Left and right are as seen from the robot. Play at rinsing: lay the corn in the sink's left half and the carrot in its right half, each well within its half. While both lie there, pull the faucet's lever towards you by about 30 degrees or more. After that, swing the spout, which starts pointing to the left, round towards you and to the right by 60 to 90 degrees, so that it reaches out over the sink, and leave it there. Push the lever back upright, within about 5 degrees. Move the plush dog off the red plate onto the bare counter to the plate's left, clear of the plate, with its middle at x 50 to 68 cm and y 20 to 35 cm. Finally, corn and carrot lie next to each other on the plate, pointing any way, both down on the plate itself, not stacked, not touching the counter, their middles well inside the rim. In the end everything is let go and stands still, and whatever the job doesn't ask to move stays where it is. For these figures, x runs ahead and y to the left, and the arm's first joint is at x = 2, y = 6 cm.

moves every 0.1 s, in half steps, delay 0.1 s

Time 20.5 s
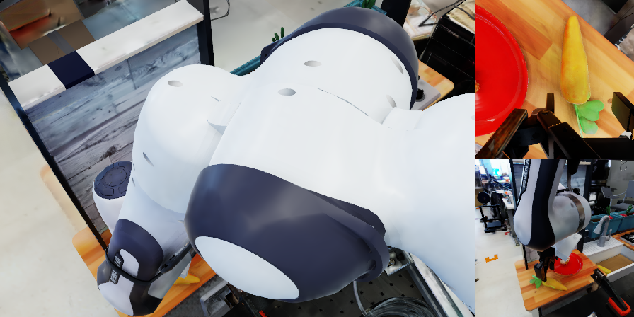C556 R458718328500600499478499402063e513560292

hold
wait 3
R503528503
R505558503
R505580503
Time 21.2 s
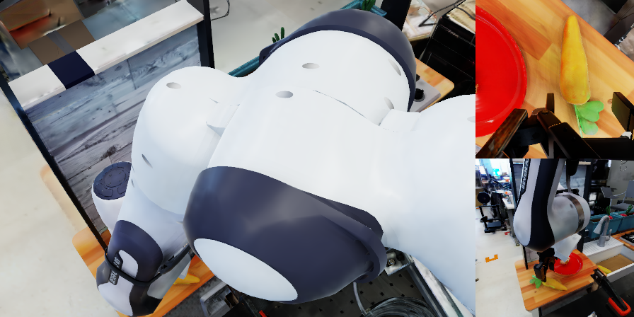C556 R458719328501600499478499402063e512561292

R501578506
R494564507
R489540510
R487522509
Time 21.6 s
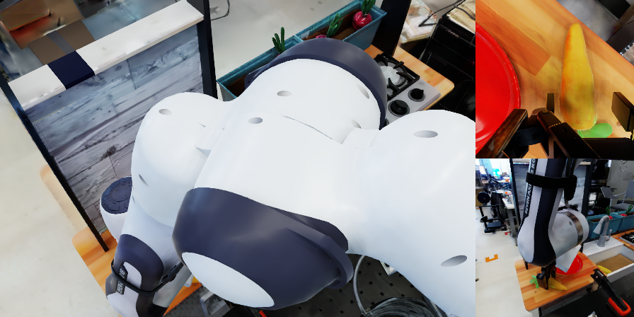C556 R460729327503600499478499402063e510568293

R487508509501500504460
R488502507501500504460
R492500506501500504460
R495500505501500504460
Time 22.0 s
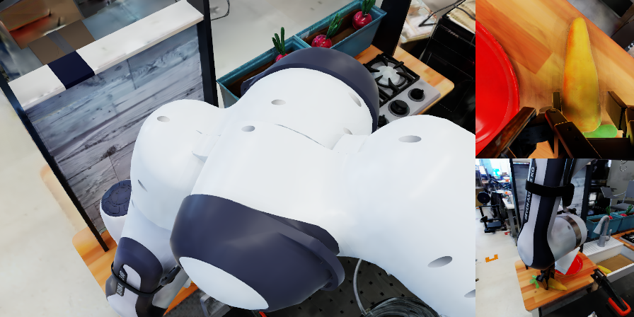C556 R459730328502600499479500402047e509570294

R497502503501500504460
R497502503501500504467
R500502502501500504472
R500502500500500502472
